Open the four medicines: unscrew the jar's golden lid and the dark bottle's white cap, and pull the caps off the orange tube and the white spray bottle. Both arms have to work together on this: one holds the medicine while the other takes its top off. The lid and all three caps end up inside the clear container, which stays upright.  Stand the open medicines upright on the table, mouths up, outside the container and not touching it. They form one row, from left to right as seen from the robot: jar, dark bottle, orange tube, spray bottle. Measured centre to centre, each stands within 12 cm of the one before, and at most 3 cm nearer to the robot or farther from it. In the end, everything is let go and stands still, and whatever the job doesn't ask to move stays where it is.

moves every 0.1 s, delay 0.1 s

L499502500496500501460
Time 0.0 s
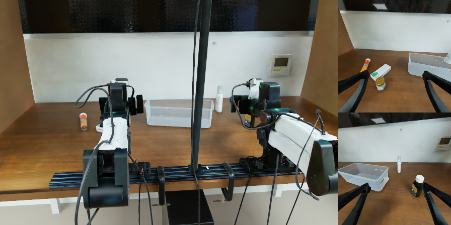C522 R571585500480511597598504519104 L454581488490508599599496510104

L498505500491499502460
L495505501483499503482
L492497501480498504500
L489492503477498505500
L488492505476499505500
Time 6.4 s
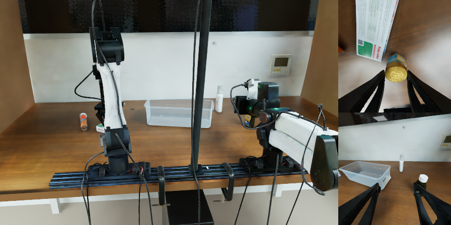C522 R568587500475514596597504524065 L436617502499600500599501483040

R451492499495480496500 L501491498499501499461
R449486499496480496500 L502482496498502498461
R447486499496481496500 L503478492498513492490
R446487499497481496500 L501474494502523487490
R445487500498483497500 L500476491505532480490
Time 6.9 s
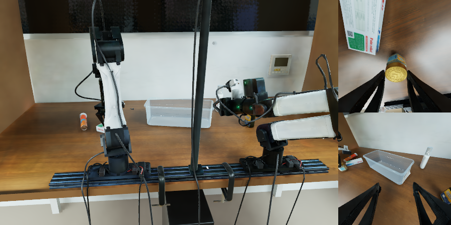C522 R547591498450529582586504551064 L437615497504600492597494477040

R444488501499483497500 L498478486506536477490
R441490500499484497500 L499482488509533478490
R439490500499484498500 L500485492510529481490
R436491498500485499500 L501488498509521486490
R434493498501485499500 L500490501508514490490
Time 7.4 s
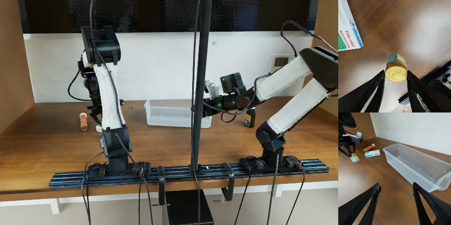C522 R523594496434540563570504571064 L437610488526596487578471445040

R431495496502486500500 L500493505506508494490
R430498496502487500500 L499494505505503496490
R427502494502487501500 L499494506504501497490
R426503493503488502500 L499494506503500497490
R424506491503488503500 L499494506503499498490
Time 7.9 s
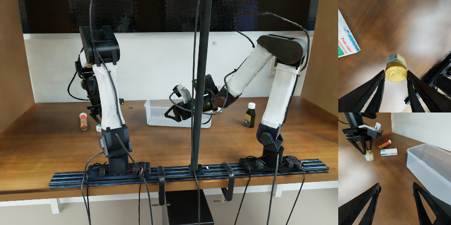C522 R495599492423544546553504585064 L437609487529595487571470436040

R423508489504488503500 L499494505503499498490
R424510489505489504500 L499495504502499498490
R425511488505489505500 L500496503
R435509489505491505500 L500497502
R444507490505493505500
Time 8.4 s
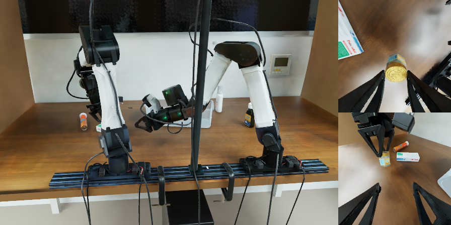C522 R465608486415541534538502592064 L436608489531594490570470436040

R459501493504495505500
R469498496504496504500
R481495499503498504500
R486492500503498503500
R489492499502499503500
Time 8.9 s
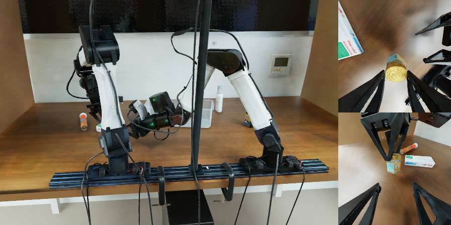C522 R454612484413538530533501594064 L437608489532594490570469436040

R489492499502499503500
R490493499502499502500
R490493499502499502500
R492494499
R496497500
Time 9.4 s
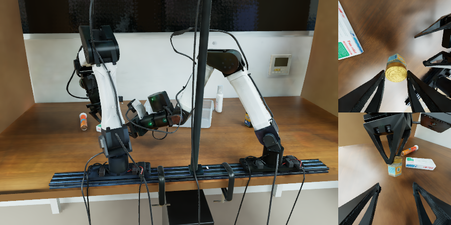C522 R452610484412536530532500595064 L437608489532594490570469436040

hold
hold
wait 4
R490504504
R479508508499500499500
R470511510
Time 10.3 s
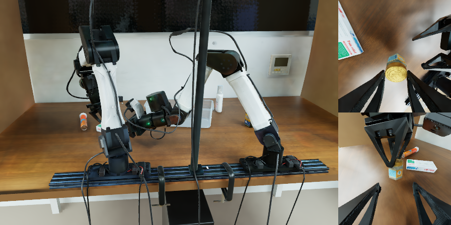C522 R449610484411535530532500595064 L437608489532594490570469436040

R468512511
R475508508
R482505505500500500500
R492503502
R497504500
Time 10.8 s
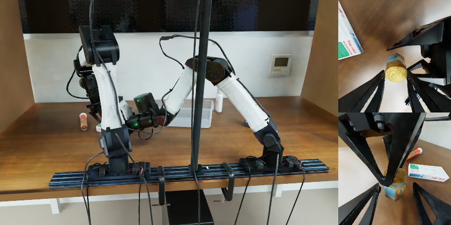C522 R438613489411535530532500595064 L437608489532594490570469436040

R500504499
R500504499
R500504499
R501504498
R501504498499500499460
R501503499499501499460
R501502500499501499460
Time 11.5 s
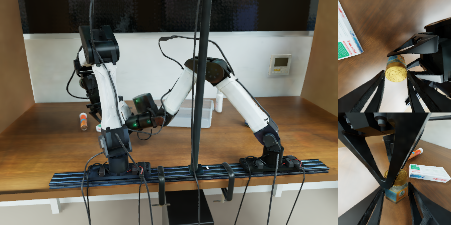C522 R437613488411535530532500595042 L437608489532594490570469436040

R501502500499501500461
R501502500499501500461
R501502500499500500461
hold
R501502500
L500500501496487502490
L500499500492474503490
L500499500485455505490
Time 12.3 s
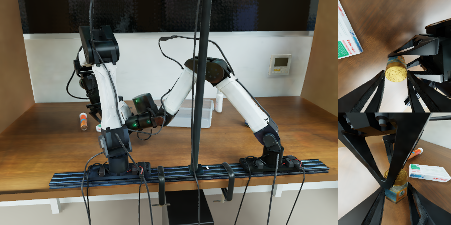C522 R437613488411535530532500595040 L437608489532594489573469439040

L499498501481441507490
L499498501478432508490
R501502500 L499497501476427509490
R501502501 L499497502476425509490
L499496502475425510490
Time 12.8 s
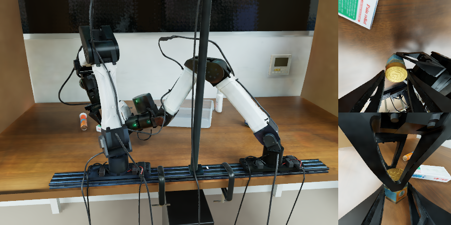C522 R437613488411535530532500595040 L437608488533594489594468509040

L498496502475425510490
R501501501 L498495502475424510490
L498496502475425510490
R500497501 L499496501475425510490
R500493501 L500497500476429509490
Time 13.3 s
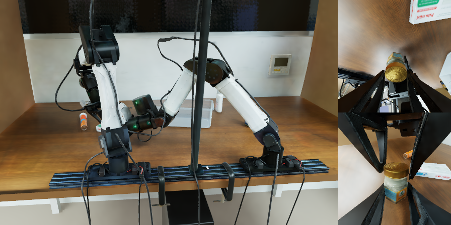C522 R437616488412537529532501595040 L436607489533594489550492586040

R500494501 L501497500477433508490
R500494501 L501497499481446507490
R500494500 L501497499484456506490
R499494500 L499491499489471504490
R499494500 L497484499492483503490
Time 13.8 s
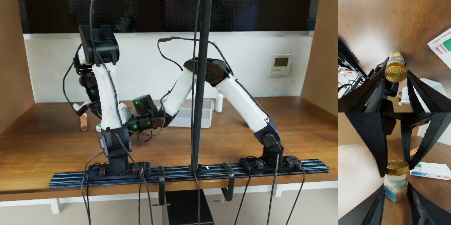C522 R437616488412537529532501595040 L436605489533594489483517597040

R499494500 L495483502497491502490
R499494500 L493486504499495502490
R500495500 L494493502500496502490
R500495501 L496498500499497502490
R500495501 L498501498
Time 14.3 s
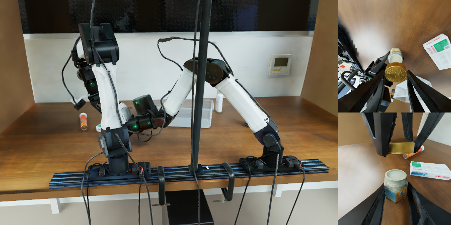C522 R437616488412537529532501595040 L434599490533594490473519594040

R499495500 L499501499
R499495500
R499495500
R499495500
R499495500
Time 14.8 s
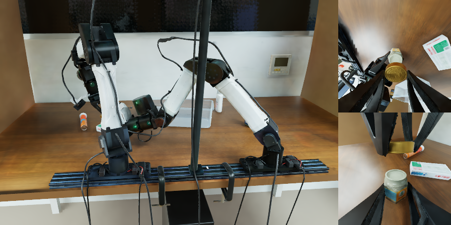C522 R437616488412537529532501595040 L434599490533594490471520594040

R499495501
R499495501
R499496500
R499496500
R500498500
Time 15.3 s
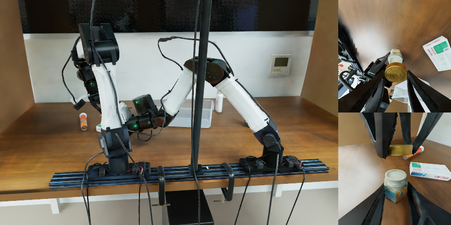C522 R437615488411536529532501595040 L434599490532594490470520593040

hold
hold
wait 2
R500508500 L502496507499502501490
R500515500501500501490 L503492515498503503490
R501522500 L509486533499506507490
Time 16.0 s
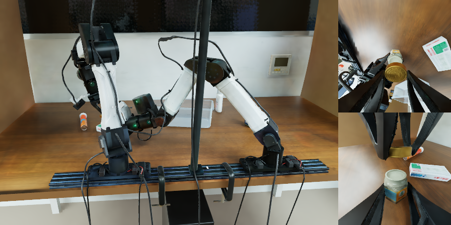C522 R437613488411534530532501595040 L434599491531594489471520593040

R504536499 L516482546499509509490
R506549498498500493490 L529482555501511512490
R507556497497500491490 L538484557502511513490
R507549497497500492490 L549488552503511513490
R506540498498500494490 L555492548504510513490
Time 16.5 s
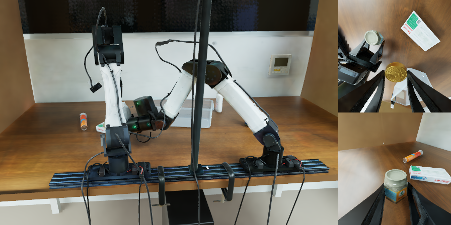C522 R436614488410530530532500595040 L446591512517598487486515598040

R505533498498500495490 L560498540506509513490
R505534498498500494490 L563501536507508513490
R506535497498500494523 L565504532509507512490
R506535497498500494523 L566507531511507512490
R505530498498500494519 L561512527512506511490
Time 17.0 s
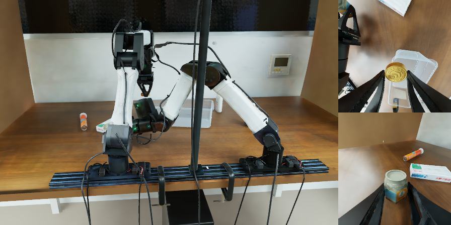C522 R436617488410531530532500595051 L475590529500600495503505600040

R505523498499500495500 L555514526513505509490
R512509496 L539524520509503507490
R519498494500500499500 L526532516506501506490
R532486490501499500500 L511544508501500505490
R540472487502498501500 L499554501496499505490
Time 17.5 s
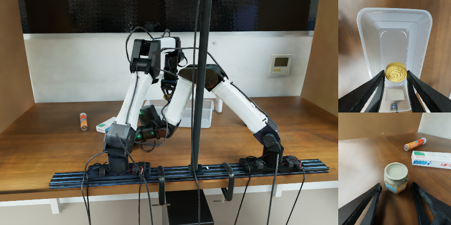C522 R442625486412536529532501595061 L497598538493599511512490599040

R543468487502495501500 L493559495492499505490
R540465491503494502500 L492559494491499505490
R544465499504492503500 L492546493492500504490
R550467502504490503500 L492535494494500503490
R559474508504491502500 L493520496497500502490
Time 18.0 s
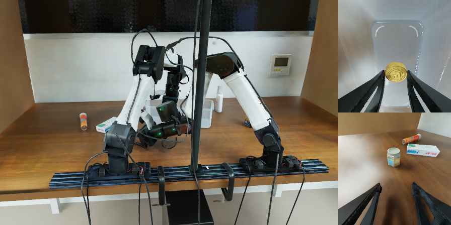C522 R463622483413541526529500596061 L497617537488599504512498599040

R565478511504491502500 L494512498
R567482512504493502500 L494509498498500502514
R567485512504494502500 L494508498498500502513
R566486511504496503500 L494508498498500502511
R567488511504497504500 L494508498
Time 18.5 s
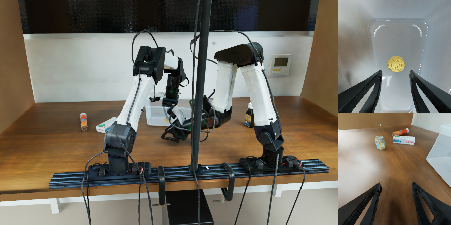C522 R495621491414545526529499596061 L497619537488599503512498599052

R566488510504499505500 L494495496
R565488508504500505500 L495481494
R560486505505501507500 L498458496502500500500
R557485503506502508500 L503437502507500498500
R554486501505504508500 L506429508511500496500
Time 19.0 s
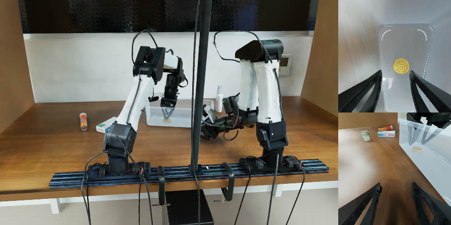C522 R527622499418543537541501591061 L495617534485599497512505599052

R552485500506505508500 L508426510513500495500
R549482501508507508500 L509438510513500495500
R548481502509508508500 L508451508512500495500
R548481501510510508500 L506464504509500496500
R549482502510511508500 L505470502506500497500
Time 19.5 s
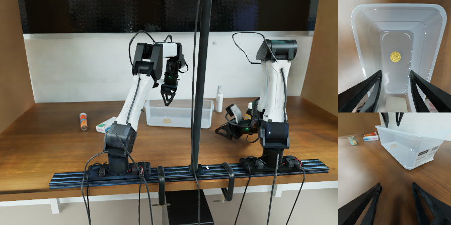C522 R553619502424535555560503580061 L495602536487599504512497599052

R550486500508512507500 L505471501506500497500
R552487500508513507500 L505474502506500497500
R557487503509516505500 L505479501505500498500
R562489505509518505500 L505479501505500498500
R557492511507516503500 L503480501505500498500
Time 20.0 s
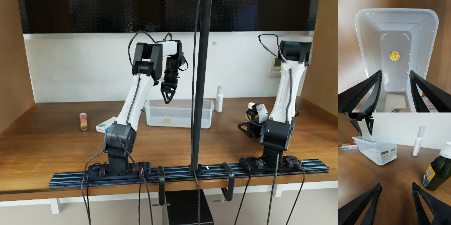C522 R579616505443524579581501558061 L496599537488599506512495599052

R552495515505514503500 L502484500504500498500
R536496515503509503500 L502489499503500499500
R524498513502505504500 L502496499
R512498509501502503500 L502503499
R507498506 L501505500
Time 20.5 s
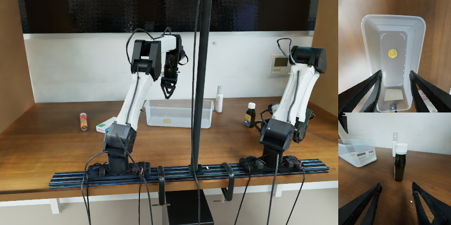C522 R596615510457519589590499543061 L496594537489599511511490599052

R504497504 L500505500
R504497504 L499505499
R504497503 L499505499
R504497503 L499505499
R503497502 L500503500
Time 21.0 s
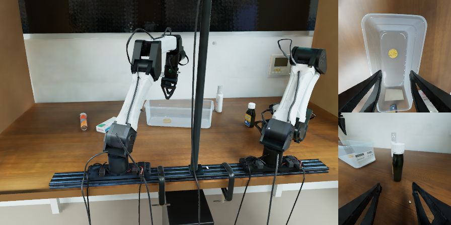C522 R597615511458518589590501543061 L496594537489599510511491599052

R502498501 L500503500
R501498501 L500503500
L500503500
L500503500
L500503500
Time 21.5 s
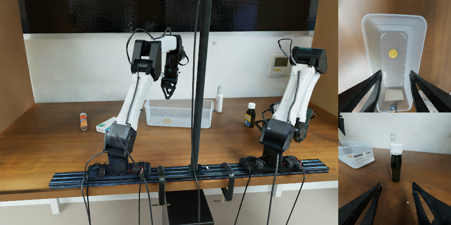C522 R598615511458518589590500543061 L496594537489599510511491599052

L500503500
L500503500
L500503500
L500503500
L500503500
L500503500
L500502500
L500503500
L500502500
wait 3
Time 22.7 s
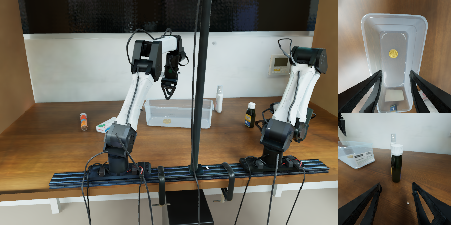C522 R598615511458517589590500543061 L496594537489599510511491599052

R499501507499502500500
R499503514498504499500
R495507524496505499500
R491512530493506500500
R491514531493506501500
R493515529493507501500
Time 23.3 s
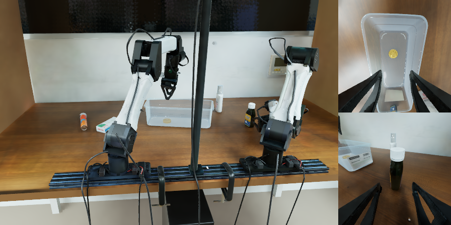C522 R594614519458519589590498543061 L496594537489599510511491599052

R496515521493507501500
R497514515494505501500
R500512508495505501500
R500510504497504500500
R500510501497503501500
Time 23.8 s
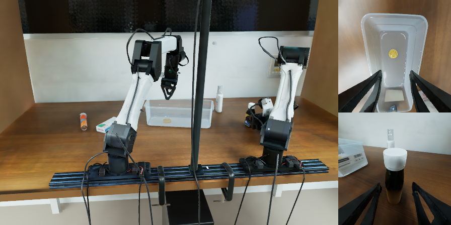C522 R592616526461522590592499540061 L496594537489599510511491599052

R499510500497502501500
R499510499497501501500
R499510499497501500500
R499507500
R499504500
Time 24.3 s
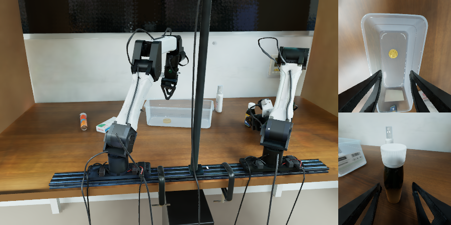C522 R592617526463524590592500538061 L496594537489599510511491599052

R499503500
R500502499
R500501499
R500501500
hold
R500500500500500500460
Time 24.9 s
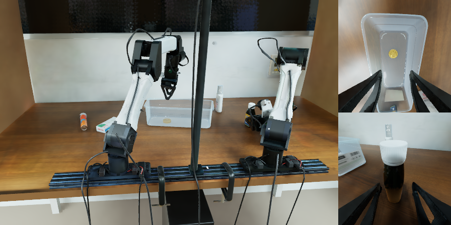C522 R592618526463525590593500538061 L496594537489599510511491599052

R500500500500500500460
R500500500500500500460
R500500500500500500469
R500500500500500500469
R500500500500500500469
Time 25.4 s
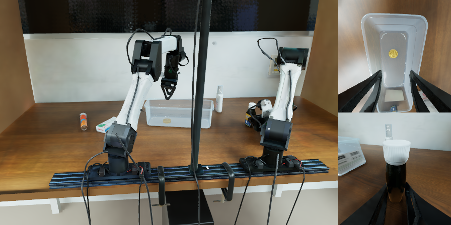C522 R592618526463525590593500538031 L496594537489599510511491599052

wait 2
R499497499499500501490
R499493498498500501490
R496478499500499501490
R492465500504499501490
R478448501511496500490
R465440500514494502490
R450442494514491505490
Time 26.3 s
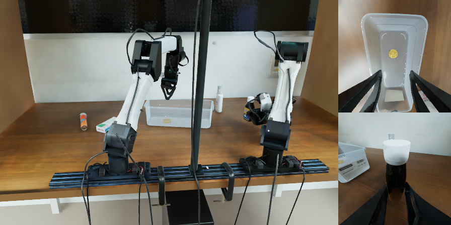C522 R588608527460522589591499541031 L496594537489599510511491599052

R442444489513489507490
R436453484510487508490
R435457482509487508490
R433467479507486508490
R432474478505486507490
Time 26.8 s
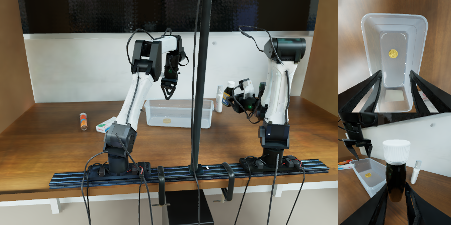C522 R560590522440505580579496561031 L496594537489599510511491599052

R433484478501487505490
R434489479500488503490
R434495481499489501490
R433497484500490500490
R433502488500492498490 L496499497498513500507
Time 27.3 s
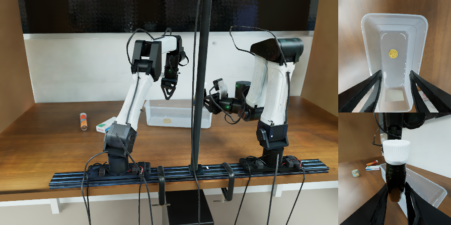C522 R527589509420506560560499580031 L496594537489599510511491599052

R433510489498493496490 L492498494496525501507
R434514489498495495490 L484491488494544502500
R434515489500496495490 L479478485494557500500
R434517488500497495490 L471467482495565498500
R435520488500498495490 L468463481497569496500
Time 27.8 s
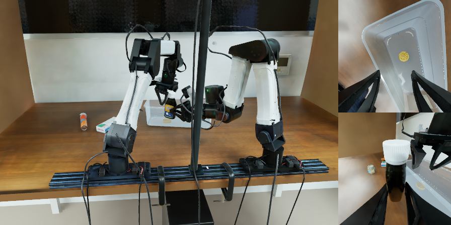C522 R497599499412517544544501590031 L491599530487599500550507586058

R436520488500500496490 L468466478497572496500
R436520488500501497490 L470470475497573497500
R445517490500502500490 L471475473497574497500
R453514493500503502490 L472477472498574497500
R468513498499504503490 L474479470499574496500
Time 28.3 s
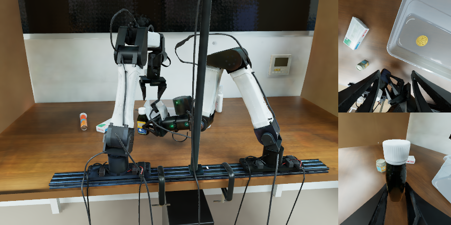C522 R470612490411527536537498593031 L477592519490599499598510519058

R479511501500504504490 L475481468500575496500
R489509504500503504490 L479484465500575496500
R494508505500503503490 L481487464500575496500
R496504504499502502490 L485492463500573495500
R499504503 L487496463500572494500
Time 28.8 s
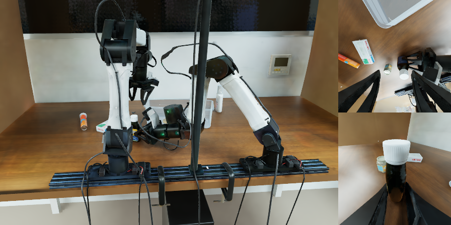C522 R463619489411525538539498592031 L466590503492600499577505436058

R500504502 L492498468501562494500
R500504502 L496499473502553494500
R500504502 L500498482503538494500
R500504502 L501496488503526495500
R500504502 L502494496504515495500
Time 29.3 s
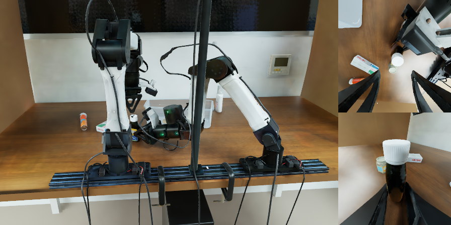C522 R463619489411525538539499592031 L461592490495600497521498402058

R501503501 L503493500504508495500
R501503501 L503492502504504495500
R501503500 L503492503505502496500
R501503500 L503492503505501496500
R501503500 L503492503505501496500
